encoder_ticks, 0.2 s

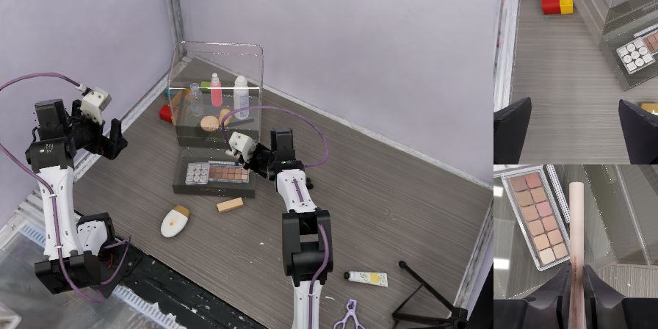R joints 36 121 92 -14 -35 -55, 404 83 102, 14 82 -55, 92 9 37, 11. L joints 43 42 63 -59 36 25, 195 366 274, 86 0 -50, 0 -100 0, 80. Camera -231 -288 1215, 47 28 -84, 51 -86 0
2453,3425,3092,1891,1649,1423,11,2532,2524,2765,1372,2454,2332,80

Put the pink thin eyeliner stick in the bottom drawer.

2504,3464,3183,1826,1694,1420,0,2532,2524,2765,1372,2454,2332,80
